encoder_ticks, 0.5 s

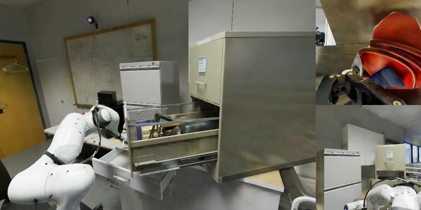R joints 39 60 -31 -75 -48 115 121, 763 4 50, 29 -88 -37, 95 31 0, 91. Camera -175 -544 633, 81 53 -24, 53 -84 -5
2494,2729,1698,1196,1503,3357,3420,91

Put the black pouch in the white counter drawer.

2495,2725,1700,1191,1506,3353,3421,91
